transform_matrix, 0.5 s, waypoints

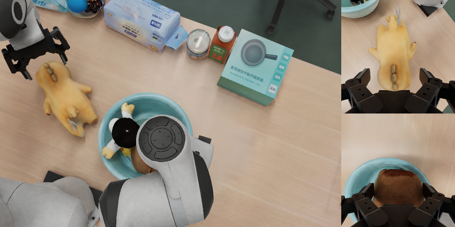R 208 34 162, 2 -3 -100, -100 -6 -2, 85. L 302 399 154, -31 -20 -93, -76 64 11, 85. Camera 147 8 1008, 18 7 -98, 35 -94 0
right matrix: 0.057 -0.998 0.017 0.208 -0.998 -0.058 -0.027 0.034 0.028 -0.015 -0.999 0.162; gripper: 0.085
left matrix: -0.573 -0.759 -0.309 0.302 -0.741 0.641 -0.200 0.399 0.350 0.115 -0.930 0.154; gripper: 0.085

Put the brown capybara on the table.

right matrix: 0.057 -0.998 0.020 0.208 -0.998 -0.057 -0.027 0.033 0.028 -0.019 -0.999 0.161; gripper: 0.031
left matrix: -0.574 -0.760 -0.305 0.303 -0.741 0.641 -0.200 0.399 0.347 0.112 -0.931 0.154
